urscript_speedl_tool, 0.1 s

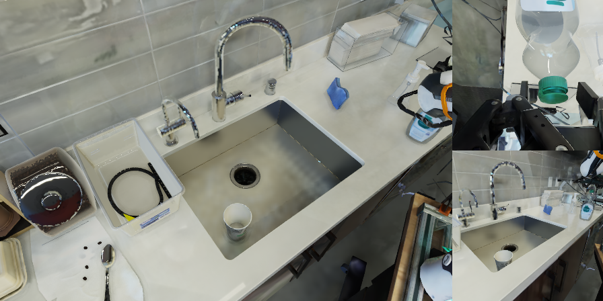R 672 546 675, 47 77 43, -68 1 73, 56. Camera 931, 0 78 62, 100 0 0

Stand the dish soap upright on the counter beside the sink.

speedl(in_tool([0.000, 0.000, 0.000, 0.00, 0.00, 0.00]), a=5)
rq_move(213)
